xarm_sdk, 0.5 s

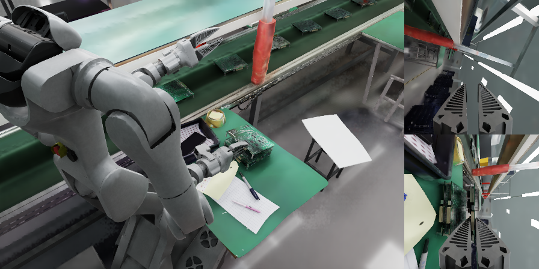R 506 -227 112, 95 -24 -22, 21 -6 98, 12. L 633 1 478, 88 -40 25, -10 36 93, 34. Camera -266 -536 1046, 57 38 -73, 56 -83 0
right.set_servo_cartesian([506.4, -227.3, 111.9, 102.6, -0.3, 75.8])
right.set_gripper_position(82)
left.set_servo_cartesian([633.4, 0.9, 477.9, 74.8, 15.8, 61.3])
left.set_gripper_position(241)

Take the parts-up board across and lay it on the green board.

right.set_servo_cartesian([517.5, -221.9, 108.5, 105.2, -0.8, 73.4])
right.set_gripper_position(158)
left.set_gripper_position(227)
